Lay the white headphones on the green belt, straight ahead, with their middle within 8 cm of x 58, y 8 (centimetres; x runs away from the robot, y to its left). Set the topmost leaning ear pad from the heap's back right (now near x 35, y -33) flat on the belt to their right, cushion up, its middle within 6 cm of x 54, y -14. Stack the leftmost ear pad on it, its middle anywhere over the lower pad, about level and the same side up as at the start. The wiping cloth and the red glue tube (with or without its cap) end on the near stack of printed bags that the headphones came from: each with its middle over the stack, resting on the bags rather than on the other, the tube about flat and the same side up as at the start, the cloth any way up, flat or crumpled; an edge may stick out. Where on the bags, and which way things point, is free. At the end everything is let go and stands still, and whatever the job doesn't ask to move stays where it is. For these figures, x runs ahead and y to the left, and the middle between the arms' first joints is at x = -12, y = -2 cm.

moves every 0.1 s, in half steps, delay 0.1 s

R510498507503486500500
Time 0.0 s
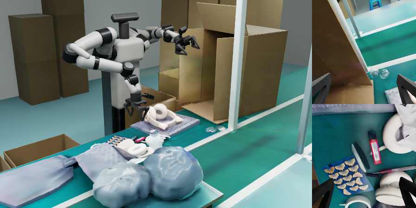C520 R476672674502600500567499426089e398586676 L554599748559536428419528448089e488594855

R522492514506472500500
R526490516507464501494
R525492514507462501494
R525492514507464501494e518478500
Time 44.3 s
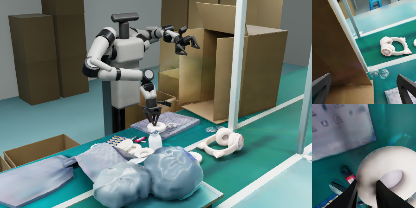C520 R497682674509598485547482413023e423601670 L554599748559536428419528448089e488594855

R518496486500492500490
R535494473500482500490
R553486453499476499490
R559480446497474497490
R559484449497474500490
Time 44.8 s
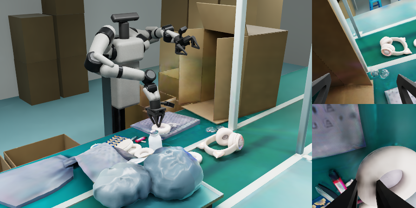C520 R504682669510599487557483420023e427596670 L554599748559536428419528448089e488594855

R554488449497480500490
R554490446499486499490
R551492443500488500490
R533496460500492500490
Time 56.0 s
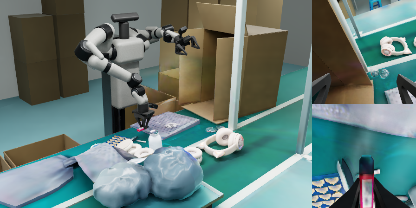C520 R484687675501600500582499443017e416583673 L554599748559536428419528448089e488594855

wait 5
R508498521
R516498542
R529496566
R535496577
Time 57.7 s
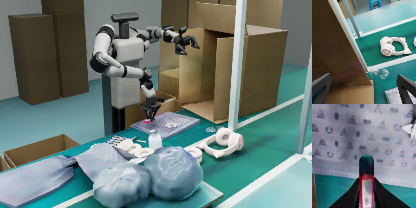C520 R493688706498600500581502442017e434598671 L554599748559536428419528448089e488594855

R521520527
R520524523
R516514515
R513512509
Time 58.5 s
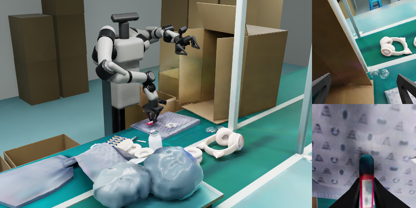C520 R496695713498600501581502442017e440607673 L554599748559536428419528448089e488594855

R513504501e511492502
R510504504
R511504502
R510506504
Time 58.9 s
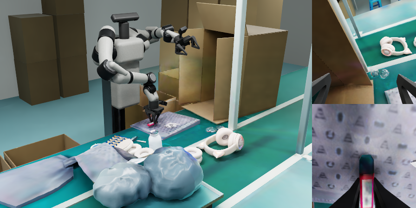C520 R497696713499600500581501442017e441607673 L554599748559536428419528448089e488594855

R509502505500498497523
R509500502500498497523
R507498501498498496520
R506498500
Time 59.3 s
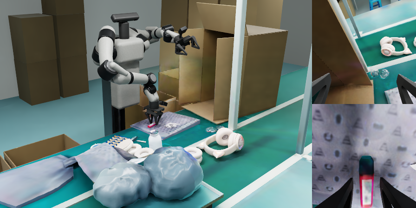C520 R498697713499600500581501442037e442608673 L554599748559536428419528448089e488594855

R506498500
R507498501
R504498501
R504498501
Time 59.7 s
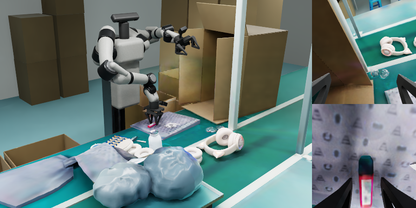C520 R498697713500600500582500442038e442608674 L554599748559536428419528448089e488594855

hold
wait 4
R500486500
R500472500
R497450492
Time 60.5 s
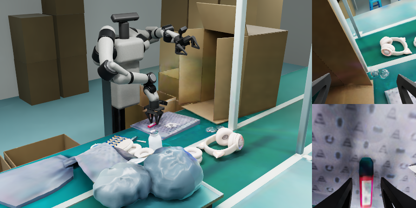C520 R498696714501600500582499443038e441607673 L554599748559536428419528448089e488594855

R492436482
R494420468
R492414458
R489414452
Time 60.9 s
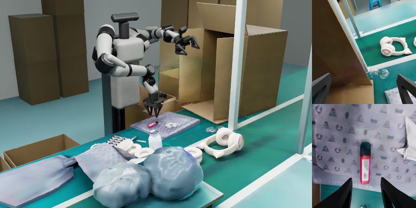C520 R497683711500600500583500444038e438597672 L554599748559536428419528448089e488594855

R490412454
R491446471e474430509
R496478486e492464506
R503496497
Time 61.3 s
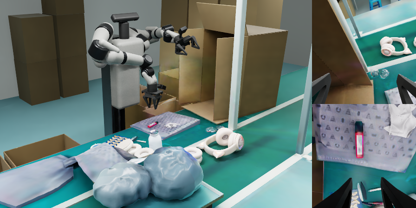C520 R496669705501600499582499443038e432582673 L554599748559536428419528448089e488594855

hold
R497502500
R496502499
hold
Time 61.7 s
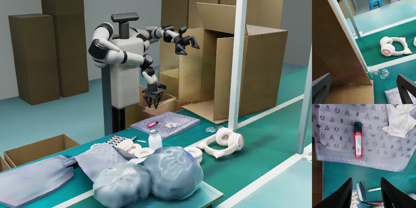C520 R496669705501600500582499443038e432581673 L554599748559536428419528448089e488594855

hold
hold
hold
hold
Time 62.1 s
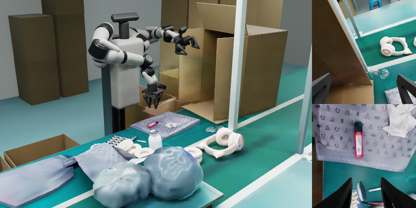C520 R496670705501600500582499443038e432581673 L554599748559536428419528448089e488594855

hold
hold
hold
hold
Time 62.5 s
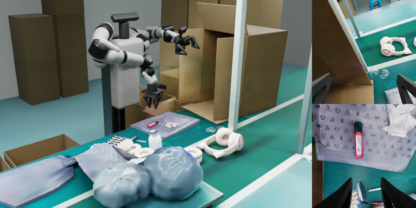C520 R496670705501600500582499443038e432581673 L554599748559536428419528448089e488594855

hold
hold
hold
hold
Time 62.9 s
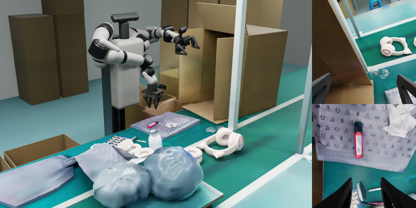C520 R496670705501600500582499443038e432581673 L554599748559536428419528448089e488594855

done
